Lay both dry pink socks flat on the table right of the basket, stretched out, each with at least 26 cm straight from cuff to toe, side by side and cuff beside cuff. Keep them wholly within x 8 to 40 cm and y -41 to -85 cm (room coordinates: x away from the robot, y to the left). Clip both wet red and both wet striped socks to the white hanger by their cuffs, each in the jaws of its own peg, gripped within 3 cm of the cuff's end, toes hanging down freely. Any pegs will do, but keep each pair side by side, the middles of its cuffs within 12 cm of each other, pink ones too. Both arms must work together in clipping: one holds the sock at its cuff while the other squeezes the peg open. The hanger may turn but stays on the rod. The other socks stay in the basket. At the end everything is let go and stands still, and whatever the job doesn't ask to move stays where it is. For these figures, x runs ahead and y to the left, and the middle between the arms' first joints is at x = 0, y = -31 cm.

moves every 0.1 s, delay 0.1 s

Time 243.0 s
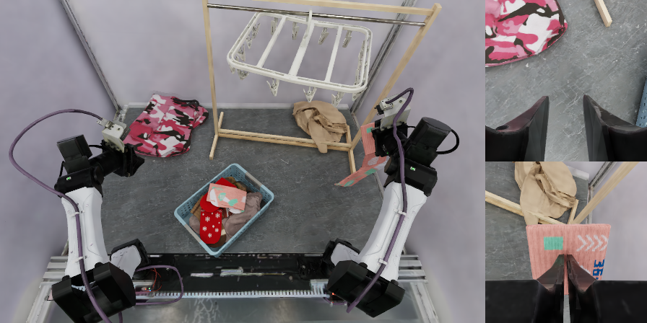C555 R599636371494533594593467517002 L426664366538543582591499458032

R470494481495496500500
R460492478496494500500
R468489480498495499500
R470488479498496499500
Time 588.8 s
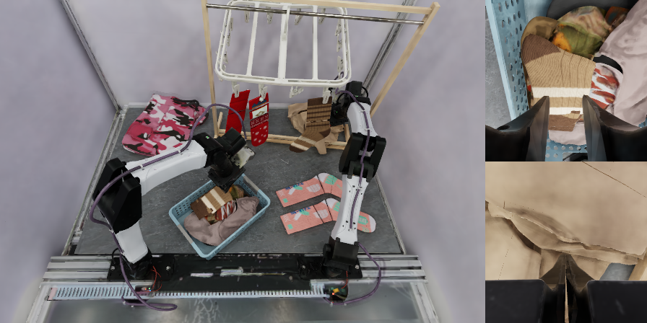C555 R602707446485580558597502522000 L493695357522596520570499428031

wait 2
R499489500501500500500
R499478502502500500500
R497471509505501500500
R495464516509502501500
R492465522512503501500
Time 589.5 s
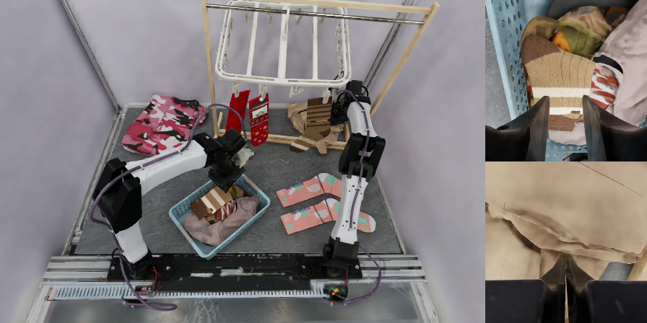C555 R603705448486579559598501522000 L493695357522596520570499428031

R489469524513503502500
R488471527513504502500
R490474522511503502500
R491475521511503502500
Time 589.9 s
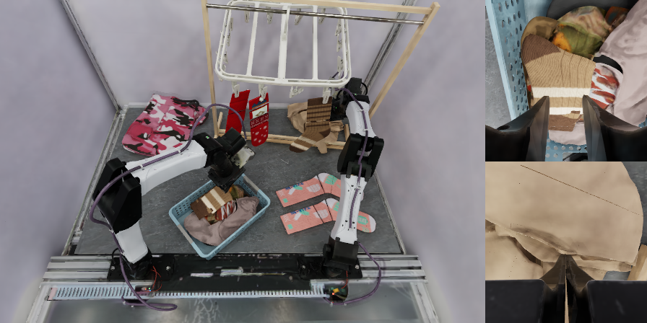C555 R602703452487575564598500520000 L493695357522596520570499428031

R491475519510502502500
R490475519511502502500
R490476519510502502500
R489475519510502502500
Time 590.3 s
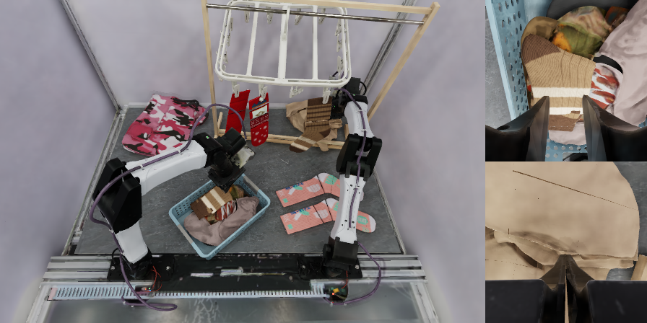C555 R602703456488572569599500517000 L492695357522596520570499428031

R489477518510501502500
R489476518510501502500
R490475515509501501500
R490476512507500501500
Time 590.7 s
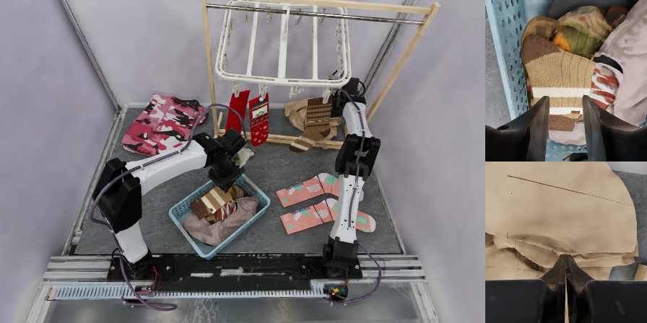C555 R601703459489569571599500515000 L492695357522596520570499428031

R490476509507500501500
R491476508506500501500
R491476506506500501500
R491476505505499501500
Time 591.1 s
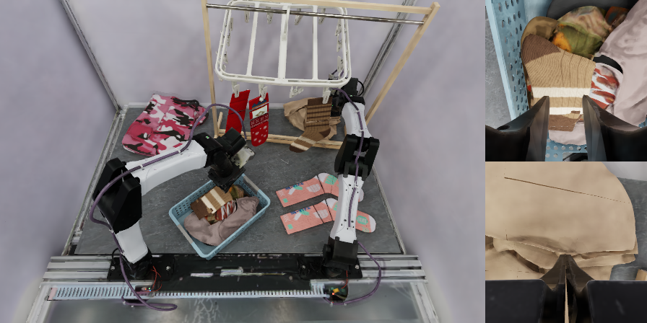C555 R601703460490569572599499515000 L492695357522596520570499428031

R492477505505499501500
R492478504505499501500
R494481503504499501500
R498485501
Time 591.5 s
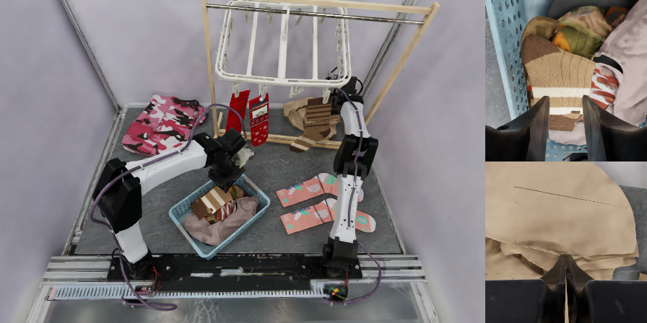C555 R599701461489567574599499515000 L492695357522596520570499428031

R503486499
R506487499
R506488499
R506489499
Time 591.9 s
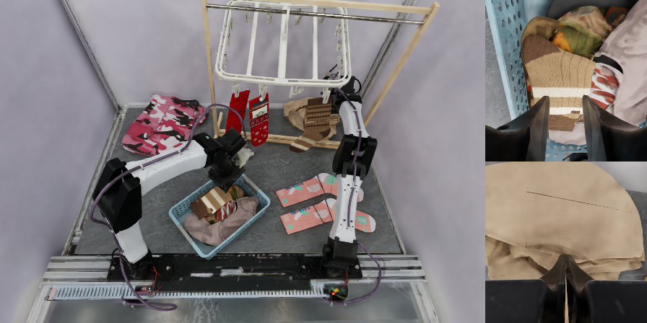C555 R597700462488566574599500516000 L492695357522596520570499428031

R505492499
R504495499
R504500499
R504503499
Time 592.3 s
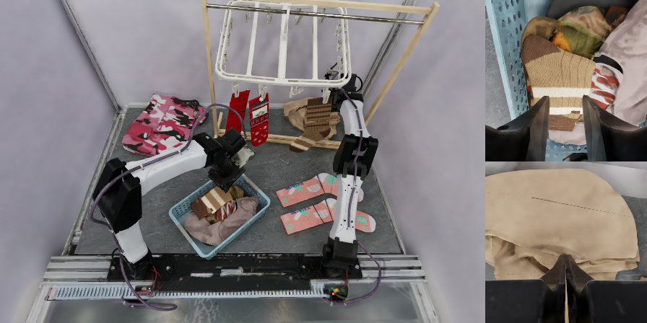C555 R597696462488564576599499516000 L492695357522596520570499428031

R503505498
R501505498
R500505498
R499506498
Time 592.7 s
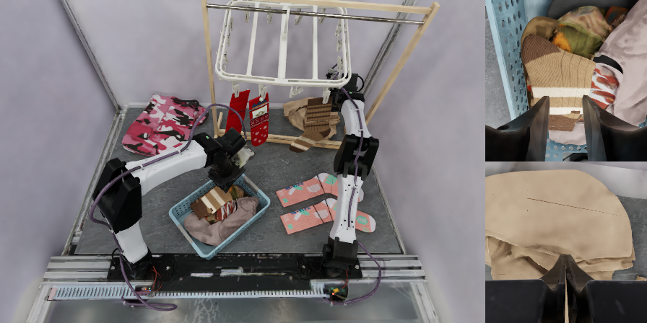C555 R598696462488564576599499516000 L492695357522596520570499428031

R499505498
R499505499
R499505499
R499508499
R499510499498500500500
R499512499
R500514499
R500517499
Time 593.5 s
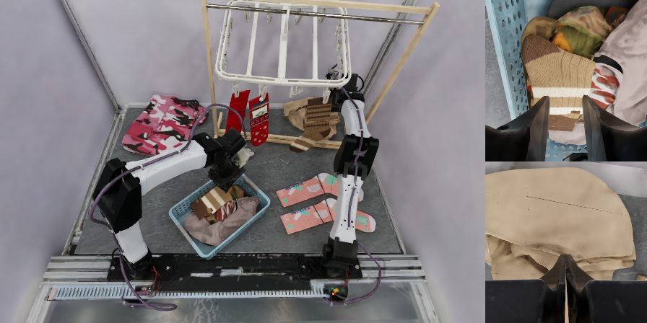C555 R598697461488565575599500516000 L492695357522596520570499428031

R500516500498500500500
R500512503
R500508504500500500500
R500510504
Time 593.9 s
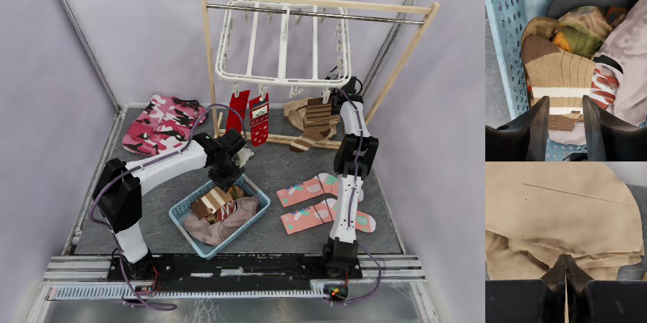C555 R598701460488567573599501516000 L492695357522596520570499428031

R500513504
R500515504
R500517504
R500520504499500500500
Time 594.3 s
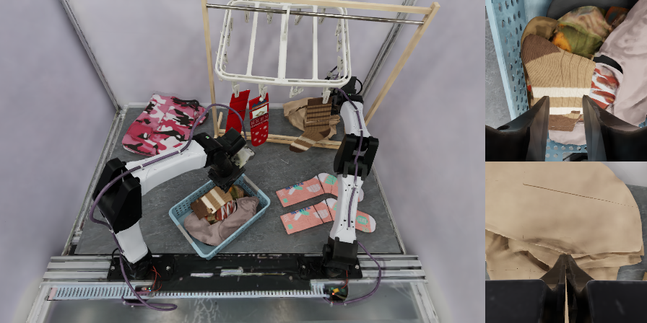C555 R598701460488567573599501516000 L492695357522596520570499428031

R500522504
R500522504
R500524504498500500500
R500527504
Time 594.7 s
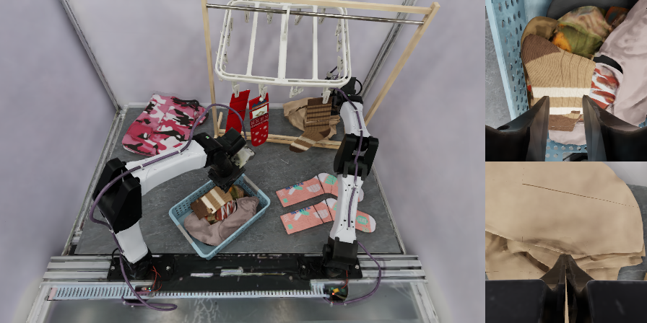C555 R598701460488567573599501516000 L492695357522596520570499428031

R500529503497500500500
R500532503496500500500
R500535503496500500500
R500536503496500500500
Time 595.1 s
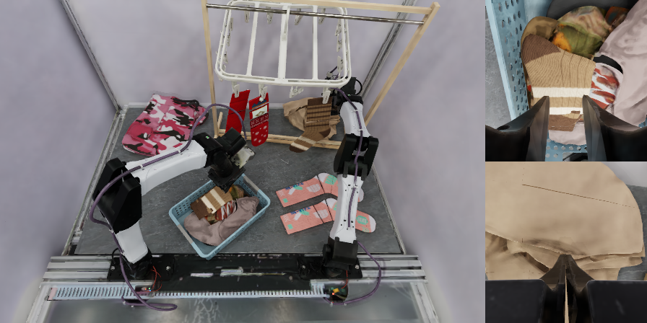C555 R598702460488567573599501516000 L492695357522596520570499428031

R500537503496500500500
R500539503496500500500
R500541502495500500500
R501542501495500500500
R501544499495500500500
R504544500495500500500
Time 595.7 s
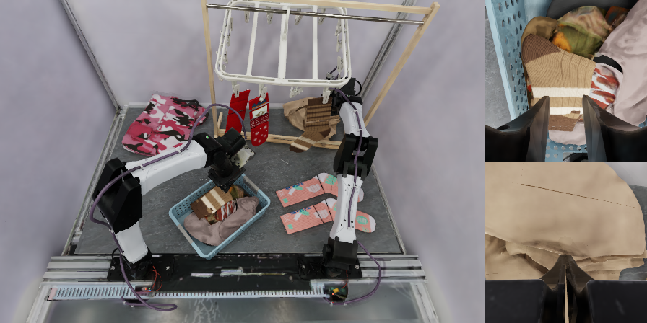C555 R598702461488567573599501516000 L492695357522596520570499428031

R500500500500500500500
R500500500500500500500
hold
R500503500
R500495499
R500487498
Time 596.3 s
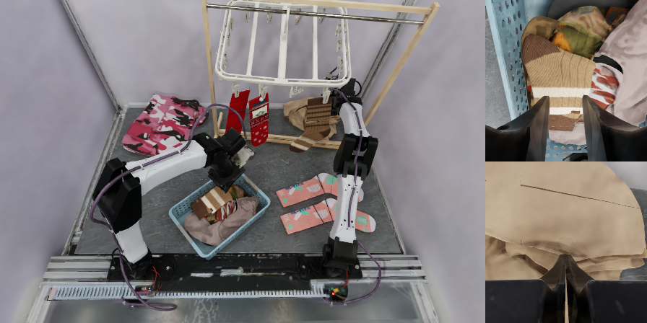C555 R598702461487566574599501516000 L492695357522596520570499428031

R502481493498500500500
R505477489497500499500
R506484486496500499500
R507492484495500499500
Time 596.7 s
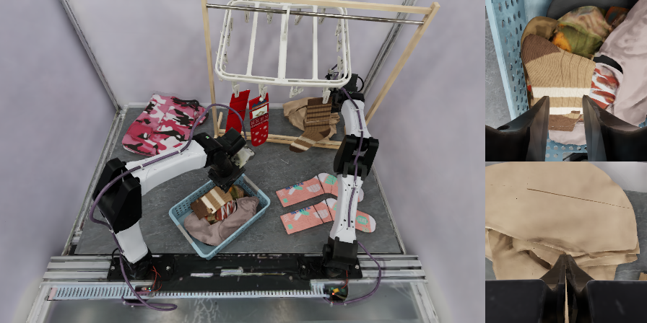C555 R598696460488567573599501516000 L492695357522596520570499428031

R508495485496500498500
R507495487497500498500
R507496488497500498500
R506498489497500498500
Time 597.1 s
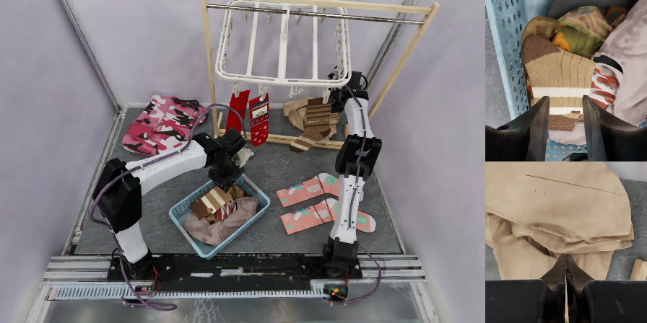C555 R600694456488569572599501516000 L492695357522596520570499428031

R506501491497500498500
R505503492497500498500
R504503494
R504503495
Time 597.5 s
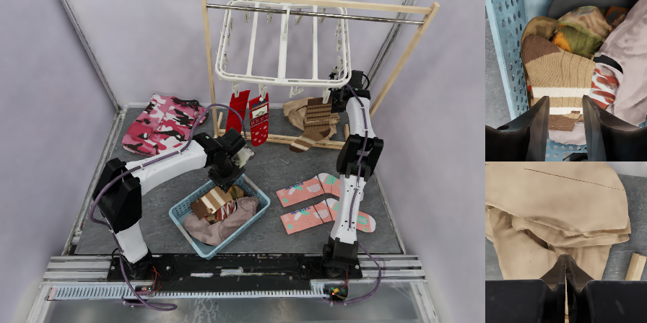C555 R600694455488570571599501516000 L492695357522596520570499428031

R503502496
R504502496
R503501497
R503501498
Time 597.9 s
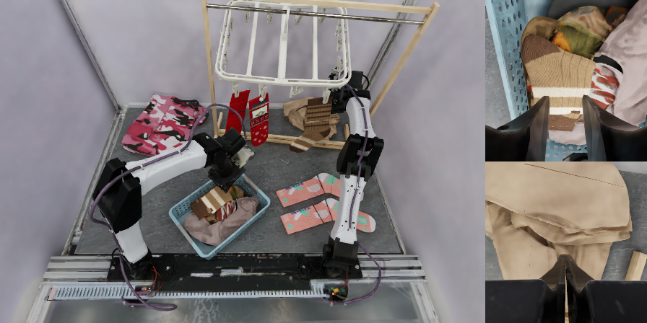C555 R600694454488571570599501516000 L492695357522596520570499428031

R503500500
hold
hold
hold
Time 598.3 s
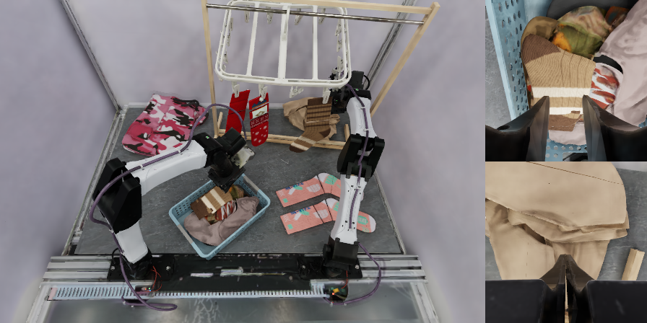C555 R601694454489571570599500516000 L492695357522596520570499428031

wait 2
R499490501502500501500
R499478501504500502500
R498468502507500503500
R497458504509500504500
R492457514513499505500
R485462524516499505500
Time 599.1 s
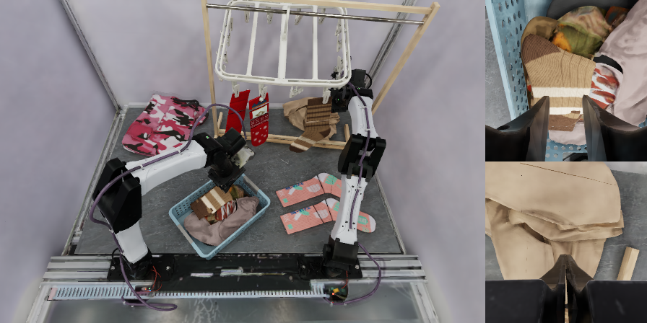C555 R602688454490568572599499515000 L492695357522596520570499428031

R481475529515499505500
R480483531515499505500
R478488531514499505500
R479494527511498504500
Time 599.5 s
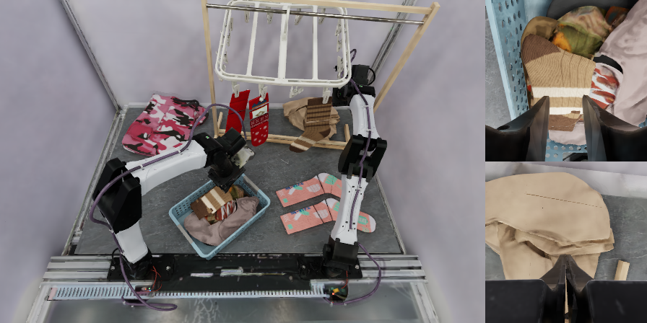C555 R602682459490560579599499513000 L492695357522596520570499428031

R478499525509498504500
R480504523507498504500
R481508523507498504500
R482513523506498504500
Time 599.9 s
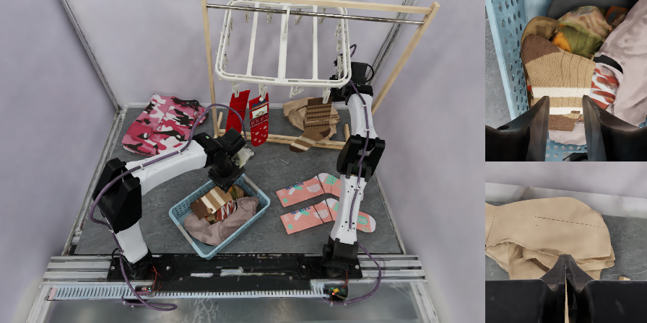C555 R599678463489554584599498513000 L492695357522596520570499428031

R481516522505498504500
R481518522504498504500
R481518521503498504500
R483515518503498503500
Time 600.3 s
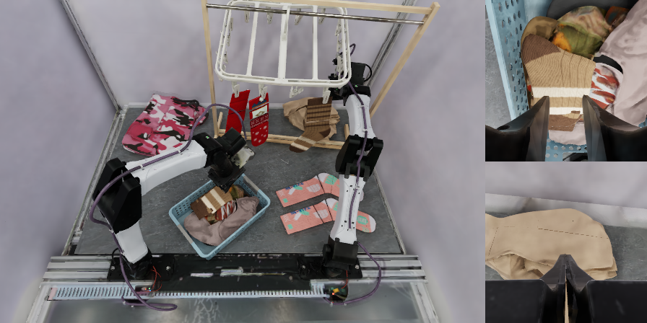C555 R598679465489551585599499513000 L492695357522596520570499428031

R485513514503498503500
R486513510502498503500
R486513510501498503500
R486513508501498503500
